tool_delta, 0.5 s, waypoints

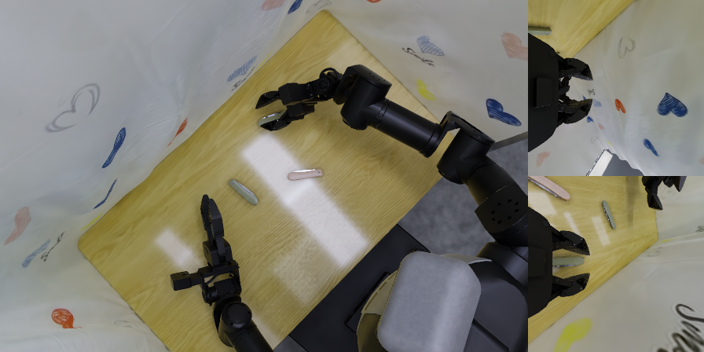R -8 1345 321, -71 69 -14, -26 -7 96, 45. L -138 1233 79, -13 -35 93, 38 -88 -28, 45. Camera 1412, 0 99 11, 100 0 0

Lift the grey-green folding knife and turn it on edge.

R453503465513487500501 L500500500500500500501
